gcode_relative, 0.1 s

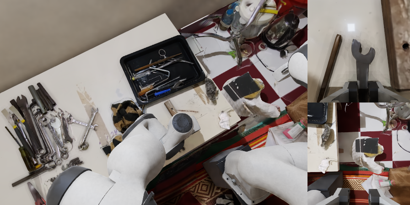R 219 -573 297, -1 1 -100, -6 -100 0, 23. L 256 -144 17, 0 -1 -100, -10 -99 1, 12. Camera 170 18 1015, 26 -15 -95, -50 -87 0

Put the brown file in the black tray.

T2 G91 G1 X0.0 Y0.5 Z0.2 A0.0 B0.0 C0.0 S23.6
